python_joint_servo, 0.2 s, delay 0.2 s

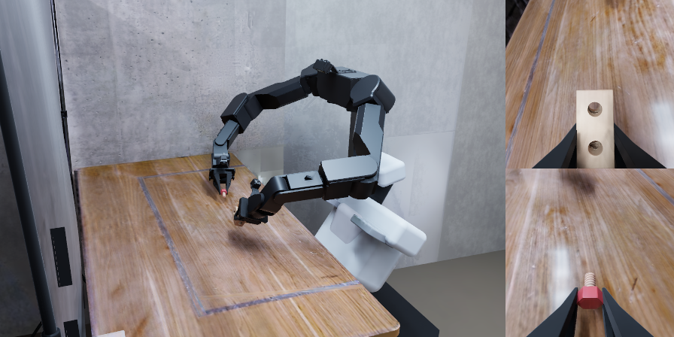R joints -61 33 94 -71 -52 31 0, 479 -50 41, 18 83 -53, 98 -19 4, 24. L joints 45 -44 -47 66 -8 -58 24, 510 256 72, 30 -74 -60, -91 -4 -41, 29. Camera 978 1694 798, -31 -89 -34, -94 33 0
right.servo_j([-1.061, 0.578, 1.640, -1.233, -0.903, 0.541, -0.006])
right.gripper.move(0.024)
left.servo_j([0.791, -0.770, -0.815, 1.147, -0.138, -1.019, 0.413])
left.gripper.move(0.029)

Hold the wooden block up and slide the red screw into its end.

right.servo_j([-1.224, 0.613, 1.645, -1.355, -0.950, 0.591, 0.207])
right.gripper.move(0.000)
left.servo_j([0.631, -0.743, -0.695, 1.308, -0.016, -0.856, 0.273])
left.gripper.move(0.000)
